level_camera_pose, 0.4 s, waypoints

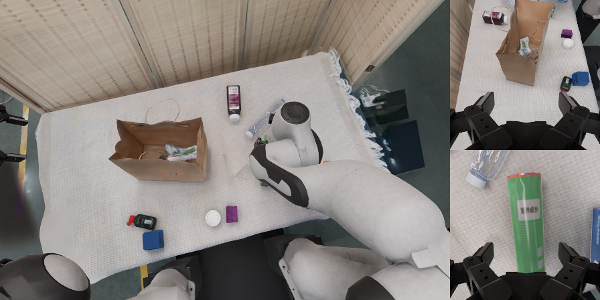R 176 874 271, 2 100 -1, 98 -2 -21, 85. L -488 567 211, 56 82 12, 21 0 -98, 85. Camera 1008, 0 95 31, 100 0 0
R544718318502600499598498479085 L378642303556582512521500402085

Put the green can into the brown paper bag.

R546723320500600500599500486085
